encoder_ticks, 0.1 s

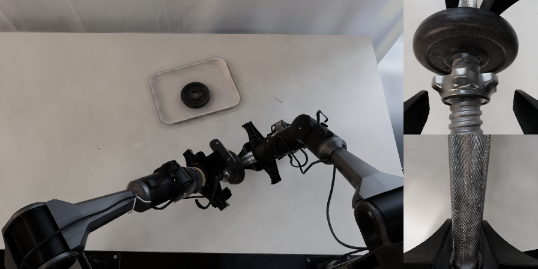R joints 11 100 -57 44 49 47, 280 -82 100, -1 53 -85, -85 -45 -27, 25. L joints -57 92 -51 -5 23 5, 226 -8 115, 26 -39 -88, -83 -55 0, 81. Camera -14 21 930, 41 1 -91, 1 -100 -1
2172,3186,1402,2552,2602,2579,25,1400,3091,1466,1994,2311,2109,81

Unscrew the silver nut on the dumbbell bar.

2172,3186,1402,2552,2602,2579,0,1322,3081,1484,2406,2297,1783,82
